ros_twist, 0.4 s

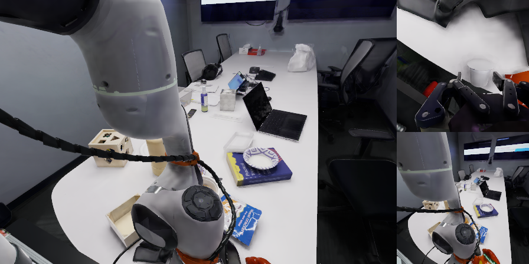R 204 -290 34, -4 9 -99, 64 -76 -10, 67. Camera 27 -415 645, 76 38 -53, 42 -91 -5

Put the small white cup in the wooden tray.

twist: {linear: {x: 0.001, y: 0.000, z: -0.006}, angular: {x: 0.00, y: 0.00, z: 0.00}}
gripper: {position: 0.067}
